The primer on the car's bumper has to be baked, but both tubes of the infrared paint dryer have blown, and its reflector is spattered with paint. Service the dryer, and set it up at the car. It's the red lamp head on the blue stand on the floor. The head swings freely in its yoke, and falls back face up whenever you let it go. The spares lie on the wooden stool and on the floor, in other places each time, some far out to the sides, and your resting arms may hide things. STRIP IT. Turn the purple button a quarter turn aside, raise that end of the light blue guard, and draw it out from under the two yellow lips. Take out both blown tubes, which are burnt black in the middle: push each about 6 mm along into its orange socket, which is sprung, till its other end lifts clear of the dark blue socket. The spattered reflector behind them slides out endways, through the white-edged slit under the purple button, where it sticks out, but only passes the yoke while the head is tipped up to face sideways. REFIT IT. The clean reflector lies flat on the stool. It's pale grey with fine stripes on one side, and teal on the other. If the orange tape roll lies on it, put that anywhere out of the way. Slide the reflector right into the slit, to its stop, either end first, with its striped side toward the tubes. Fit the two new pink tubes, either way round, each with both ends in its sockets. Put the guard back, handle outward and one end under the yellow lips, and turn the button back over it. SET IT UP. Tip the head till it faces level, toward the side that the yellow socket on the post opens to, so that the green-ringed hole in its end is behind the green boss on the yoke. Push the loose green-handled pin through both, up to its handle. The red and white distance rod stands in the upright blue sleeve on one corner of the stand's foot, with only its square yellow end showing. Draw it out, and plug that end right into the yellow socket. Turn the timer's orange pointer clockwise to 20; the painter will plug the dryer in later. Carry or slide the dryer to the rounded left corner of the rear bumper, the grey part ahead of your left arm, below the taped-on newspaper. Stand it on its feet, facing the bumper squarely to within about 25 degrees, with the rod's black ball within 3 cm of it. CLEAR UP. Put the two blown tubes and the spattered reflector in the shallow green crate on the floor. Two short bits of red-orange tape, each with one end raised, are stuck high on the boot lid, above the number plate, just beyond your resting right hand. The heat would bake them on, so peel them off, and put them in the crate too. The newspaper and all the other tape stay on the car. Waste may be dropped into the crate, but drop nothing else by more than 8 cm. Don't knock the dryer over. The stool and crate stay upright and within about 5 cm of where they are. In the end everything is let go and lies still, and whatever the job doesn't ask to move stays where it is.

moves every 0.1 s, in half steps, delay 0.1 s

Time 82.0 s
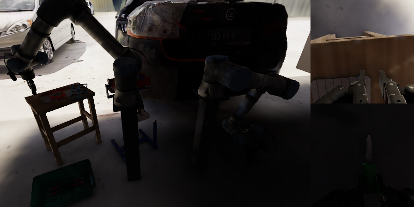C530 R677767486509600500500500400020 L297644535495600506432492573022

L573498642485498490500
L538502564493500495500
L510504515
hold
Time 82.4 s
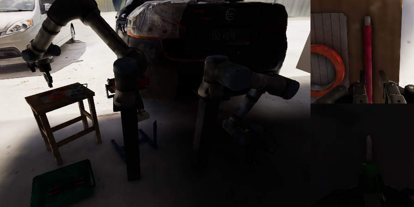C530 R677767486509600500500500400020 L306643553500600500431500572022

hold
hold
hold
hold
hold
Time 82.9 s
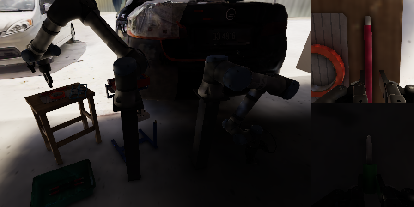C530 R677767486509600500500500400020 L306643553500600500431500573022

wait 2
L500512498
L500524496500498500500
L499532494
L501534494500496500500
L502526496
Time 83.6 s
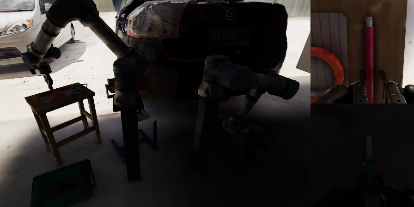C530 R677767486509600500500500400020 L306647552500600500431500572022

L502522498
L502518500
L502522500
L502524500
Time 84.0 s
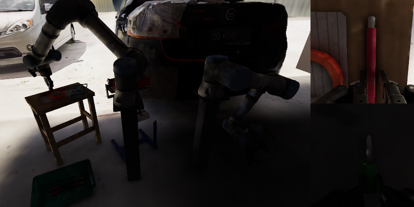C530 R677767486509600500500500400020 L306651552500600500430500571022

L502516500500500500478
L502508500500500500478
L500500500500500500478
L500500500500500500487
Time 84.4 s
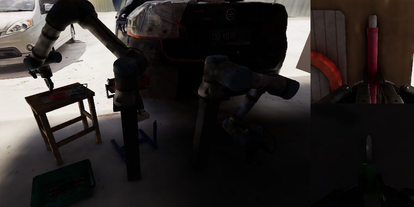C530 R677767486509600500500500400020 L306654552500600500430500571013

L500500500500500500487
L500500500500500500487
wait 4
L500488500
L500476500
L500464500
L498460500
L498460500
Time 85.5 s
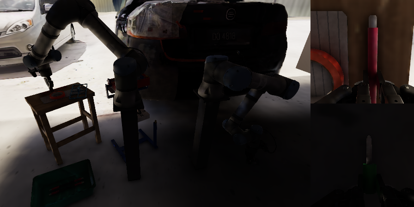C530 R677767486509600500500500400020 L307650552501600500430501571013

L498464500
L498474500
L498486500
L496494500
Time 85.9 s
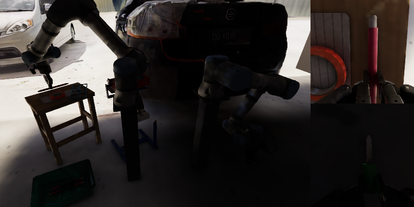C530 R677767486509600500500500400020 L307646552501600500430500571013

L496494500
L498494500
hold
hold
